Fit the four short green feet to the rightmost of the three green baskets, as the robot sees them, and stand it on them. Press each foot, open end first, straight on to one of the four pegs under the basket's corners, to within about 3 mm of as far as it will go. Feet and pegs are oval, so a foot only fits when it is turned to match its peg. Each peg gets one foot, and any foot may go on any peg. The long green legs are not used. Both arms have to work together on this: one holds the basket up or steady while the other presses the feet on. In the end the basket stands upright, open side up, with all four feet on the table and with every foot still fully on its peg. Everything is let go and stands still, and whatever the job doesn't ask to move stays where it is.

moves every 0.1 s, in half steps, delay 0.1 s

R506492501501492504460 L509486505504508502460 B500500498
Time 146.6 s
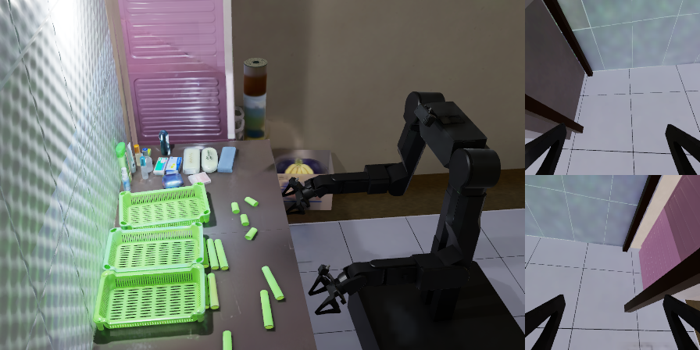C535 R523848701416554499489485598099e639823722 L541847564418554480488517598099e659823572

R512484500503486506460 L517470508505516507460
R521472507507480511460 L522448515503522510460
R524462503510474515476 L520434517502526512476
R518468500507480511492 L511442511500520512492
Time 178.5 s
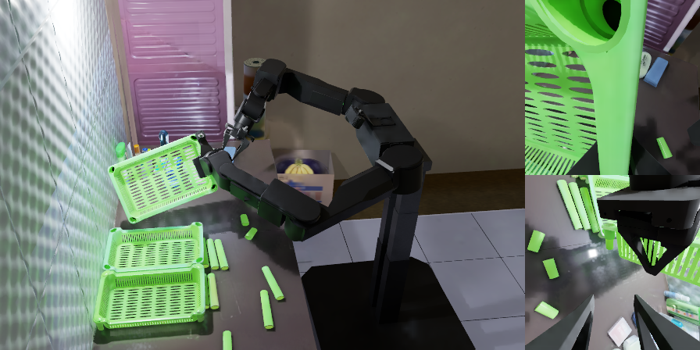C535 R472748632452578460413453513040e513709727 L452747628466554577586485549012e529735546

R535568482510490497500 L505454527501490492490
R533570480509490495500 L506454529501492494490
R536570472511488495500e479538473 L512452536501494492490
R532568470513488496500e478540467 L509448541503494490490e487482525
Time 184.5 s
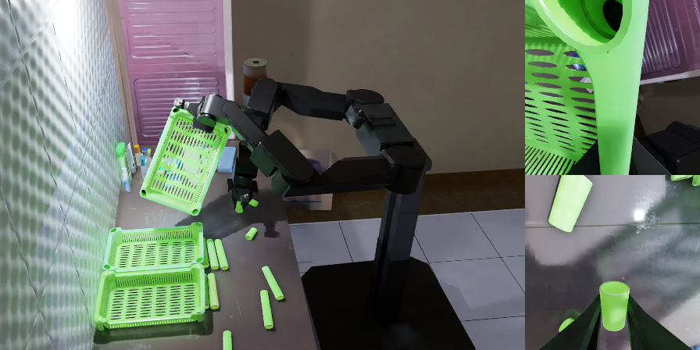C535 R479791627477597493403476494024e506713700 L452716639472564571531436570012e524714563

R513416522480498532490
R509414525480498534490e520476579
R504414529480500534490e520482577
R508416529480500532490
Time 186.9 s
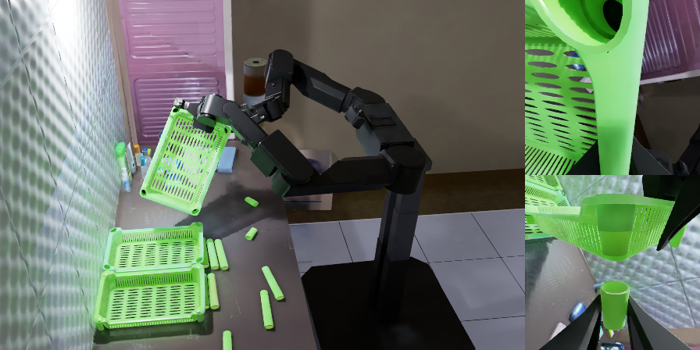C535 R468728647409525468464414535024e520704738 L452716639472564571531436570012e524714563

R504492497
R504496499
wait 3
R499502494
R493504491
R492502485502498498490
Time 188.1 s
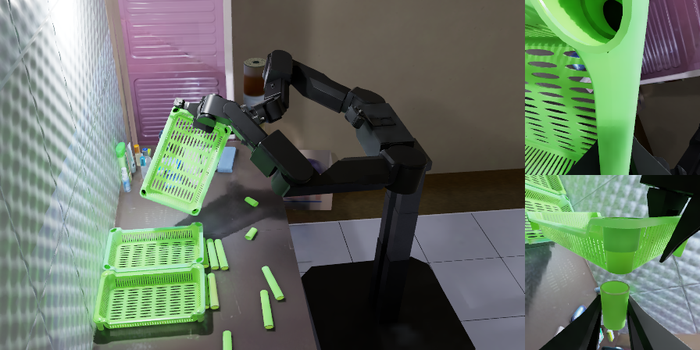C535 R468728643410526466462414534024e519703735 L452716639472564571531436570012e524714563

R498490488
R497492492
R497490496
R495488495
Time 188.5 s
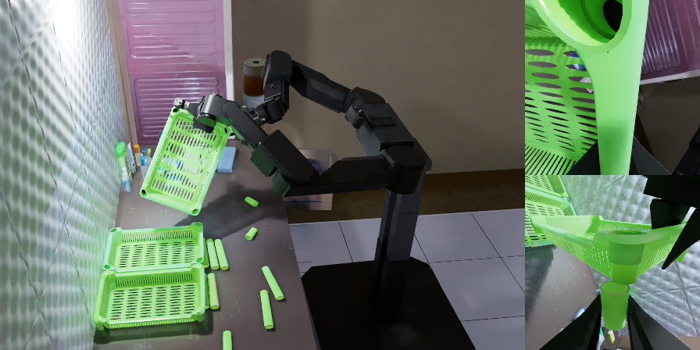C535 R468727641410527466462414533024e518703733 L452716639472564571531436570012e524714563

R495488495
R496488498
R494490503
R494490503
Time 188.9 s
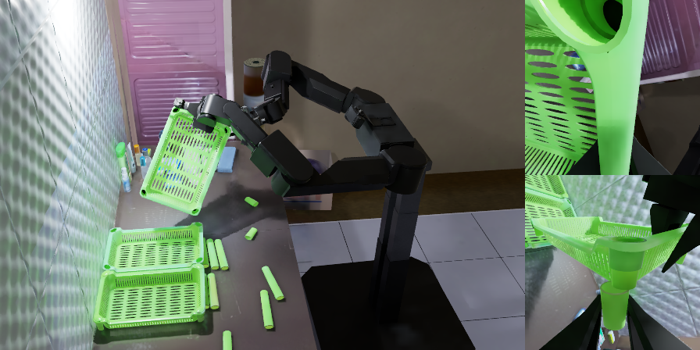C535 R469727640410527466462414533024e518703732 L452716639472564571531436570012e524714563

R494490503
R496490503
R496492503
R498496502
hold
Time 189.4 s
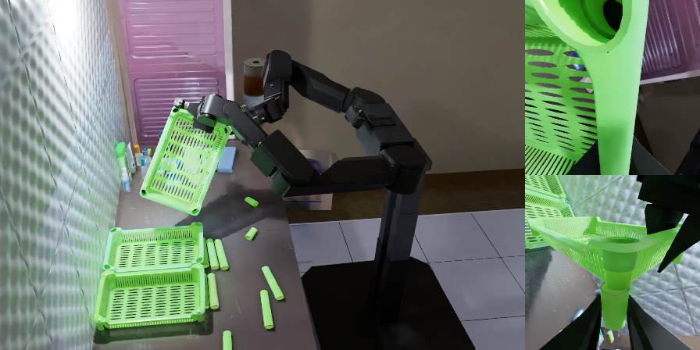C535 R468726640409526467463414534024e518702732 L452716639472564571531436570012e524714563

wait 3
R498498502
R498496500
R498494500
R499494496
R501496494
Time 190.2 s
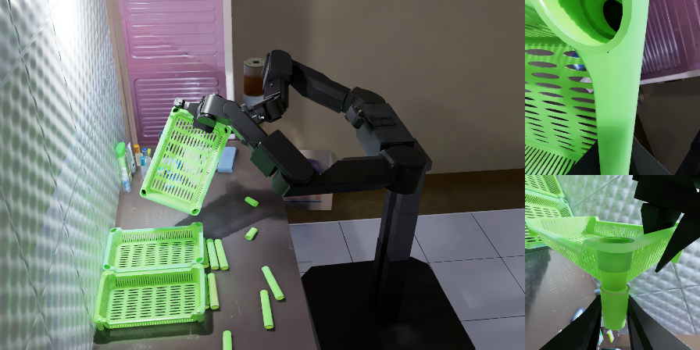C535 R467725640409526467463414535024e518702732 L452716639472564571531436570012e524714563

R504496486
R506494483
R507490477
R505490478
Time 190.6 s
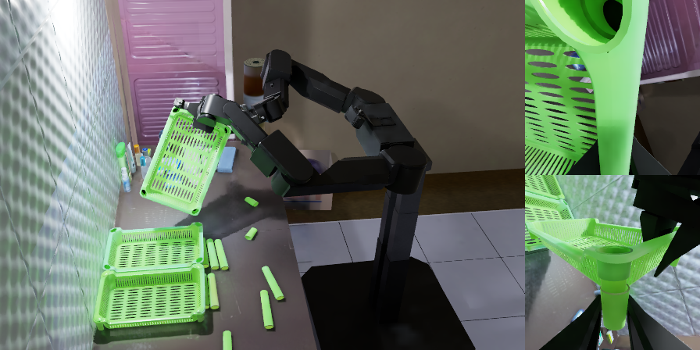C535 R468724638409526467463414534024e517701730 L452716639472564571531436570012e524714563

R505490478
R504490484
R506488481
R509484477
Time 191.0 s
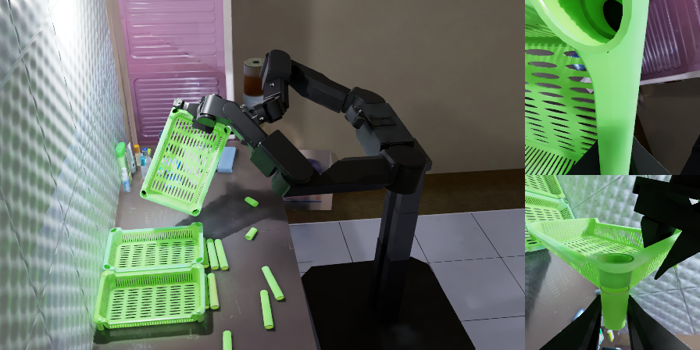C535 R468724637409527469462414534024e517700728 L451716638472564571530436570012e524714563

R510482471
R512480471498494504490 L502498502
R511482473498494504490 L503498506
R511482477498494504490 L503500510
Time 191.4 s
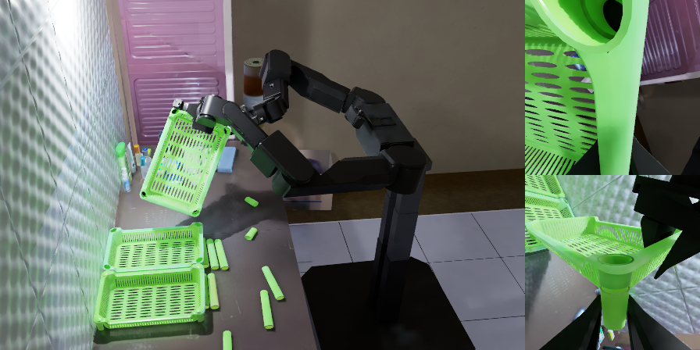C535 R468724636409528470462414535024e516700727 L451716637471565571530436571012e524713562

R511484477498494504490 L503502510
R511484479498494504490 L505502511
R511484479498494504490 L505502511
R511484479498494504490 L505502511
R513484479498494504490 L505502511
R511484479498494504490 L505502511
R511484479498492504490 L505502511
R511484479498492504490 L505502511
R510486481499494504490 L504502513
R510488483499496504490 L504502513
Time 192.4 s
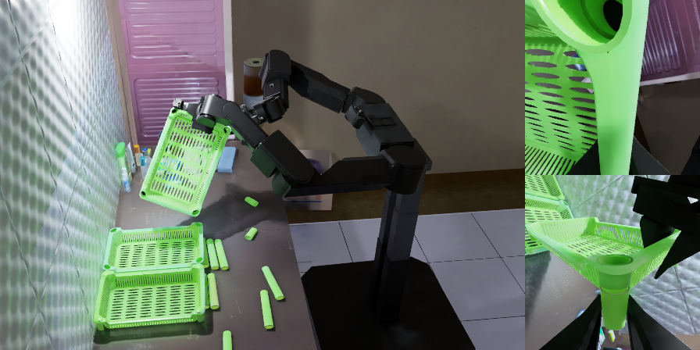C535 R468723636409528469462415535024e516700727 L451715637471564571530436570012e524713562

R510488483499494504490 L504504513
R510490483499494504490 L504504515
R510488483499494504490 L504504515
R512490483500494502490 L504504515
R510490483500494502490 L504504515
R510488483499494504490 L504504515
R510488483499494504490 L504504515
R510488483499494504490 L504502515
R510488483498494504490 L504504515
R510488483498494504490 L504506519
R512490483499494504490 L503508525
R512490483500494502490 L500512530
R512490483500494502490 L502514533
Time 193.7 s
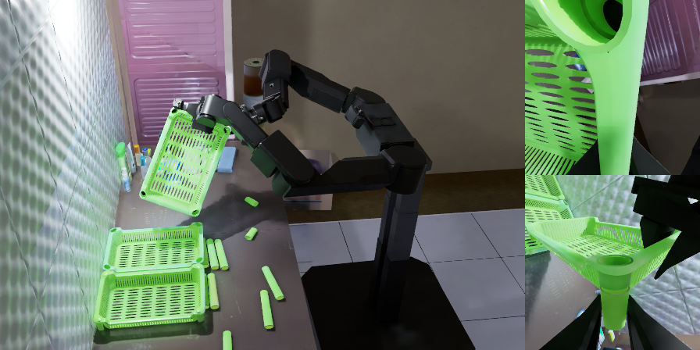C535 R467723635409528469462414535024e516700727 L451715637471564571530436570012e524713562

R512488483499494504490 L502512533
R512488483499494504490 L504512533
R514488484499494504490 L504512533
R514488482499494504490 L504512533
R514490482499494504490 L504512533
R512490481499494504490 L504512531
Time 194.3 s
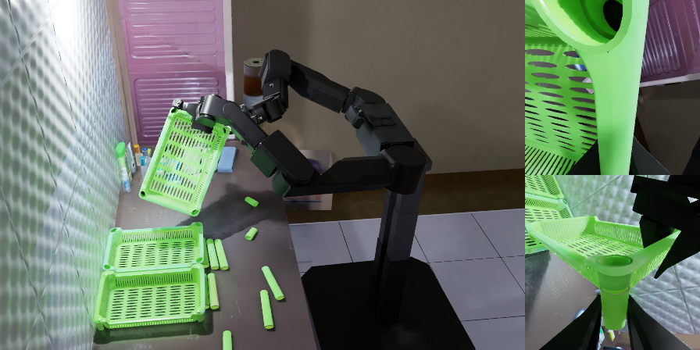C535 R467723636409528470462415535024e516700727 L450715637470564571530435570012e524713562

R514490482499494504490 L506512531
R514490482499492504490 L506512531
R514490482499492504490 L504512531
R512490481499494504490 L504512531
R512494485 L506512529
R512494485500494502490 L507512527
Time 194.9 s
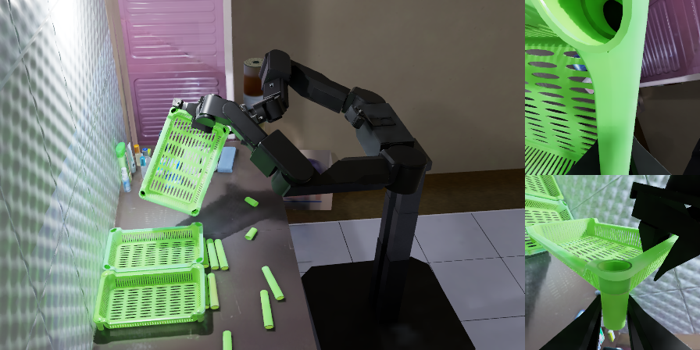C535 R467723635409528470462415536024e516700727 L450715638470564571530435570012e524713563

R512494485500494502490 L507510525
R512492485500494502490 L507512525
R512492483499494504490 L507510525
R512492485499494504490 L507510525
R512494485500494502490 L507510525
R512494485500494502490 L505512525
R512492485499494504490 L507510527
R512494485500494502490 L507510525
R512494485500494502490 L507512525
R509498493499494504490 L507512525
R506502503500494502490 L507510525
R504508513500494502490 L507510525
R503512523 L507510525
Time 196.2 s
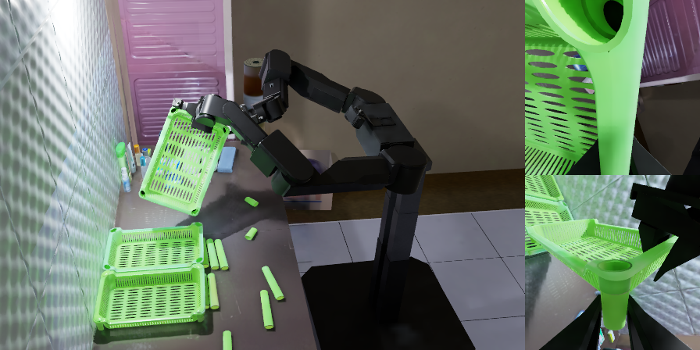C535 R467723636409527468462414535024e517700727 L450715638470564571530435570012e524713563

R504512519500498502518 L505510523
R502512512502498500518 L504510517
R501510508502500500517 L503510510
R501514510
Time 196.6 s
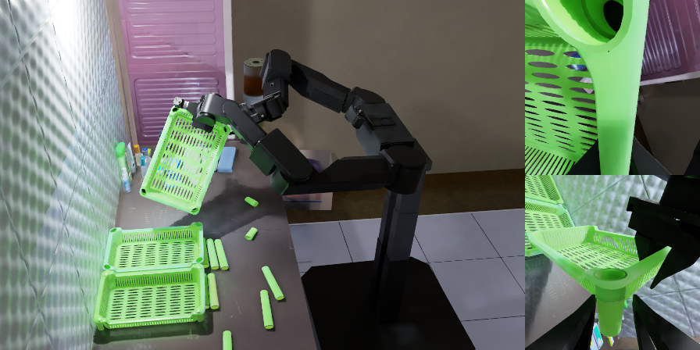C535 R468723637409526467463414535040e517700729 L451718642473565571531436570012e523714565

R501512508 L499494492
R501512508 L499494492
R499512508 L497494492
R513506512 L497494490
